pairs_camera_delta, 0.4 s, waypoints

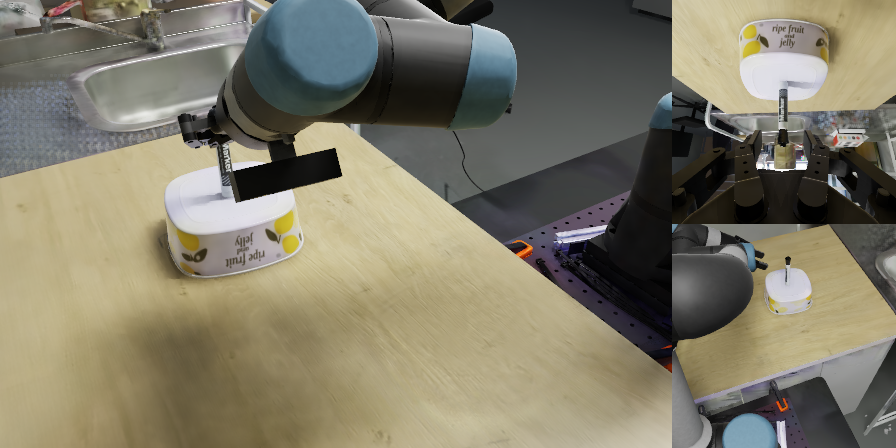R -104 -99 659, -32 4 95, -92 25 -32, 46. Camera 491, -3 -82 -57

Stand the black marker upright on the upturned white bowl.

done
